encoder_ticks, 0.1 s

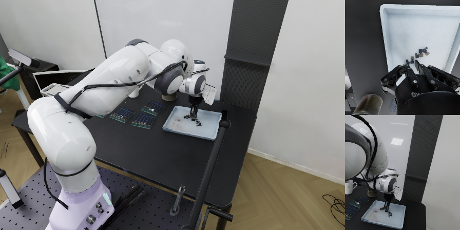R joints -26 66 18 -76 -25 137 -95, 695 -149 17, -1 1 -100, -100 -8 1, 26. Camera -285 -437 862, 71 31 -63, 39 -92 -1
1749,2794,2258,1185,1766,3604,971,26

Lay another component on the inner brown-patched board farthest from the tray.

1750,2791,2254,1177,1764,3619,975,0
